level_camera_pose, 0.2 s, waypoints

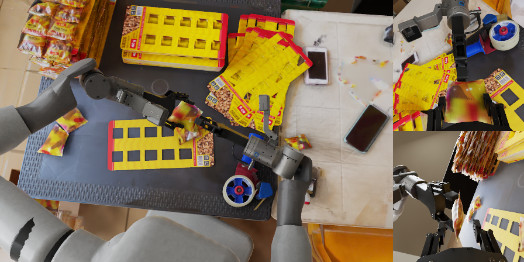R 13 951 290, -89 0 45, 19 91 38, 45. L -32 940 306, 81 58 -11, -41 41 -82, 61. Camera 1142, 0 96 26, 100 0 0
R503738323411500545519591538045 L492735327581558489459541418061

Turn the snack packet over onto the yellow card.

R500737324411499545519591538038 L492735327581558489459541418057
